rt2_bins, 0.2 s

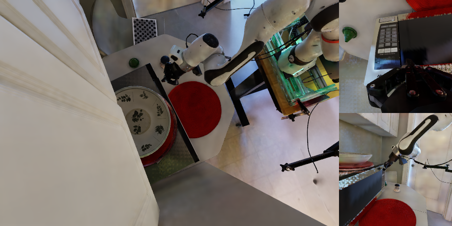R 755 -122 271, 59 -1 -81, 3 100 0, 0. Camera 842 193 1249, -5 -14 -99, -94 35 0

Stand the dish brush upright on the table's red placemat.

0 107 106 120 130 135 121 138
